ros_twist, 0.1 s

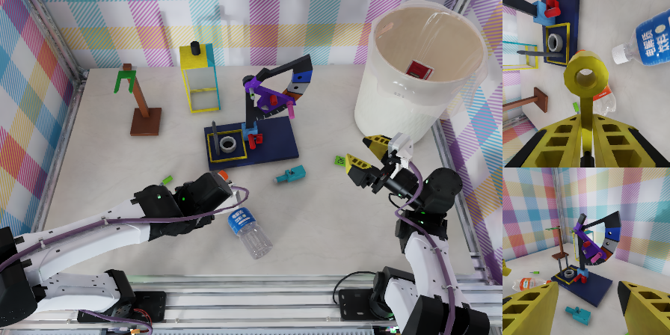R 277 -236 252, 71 70 4, 70 -71 -3, 58. L 220 116 150, 62 -6 -78, -77 -22 -60, 10. Camera -166 -6 948, 50 1 -87, -1 -100 -1

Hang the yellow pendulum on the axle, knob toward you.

right_twist: {linear: {x: 0.000, y: 0.000, z: 0.004}, angular: {x: 0.01, y: 0.04, z: -0.02}}
right_gripper: {position: 0.059}
left_twist: {linear: {x: 0.064, y: -0.055, z: 0.015}, angular: {x: -0.23, y: -0.22, z: 0.17}}
left_gripper: {position: 0.000}
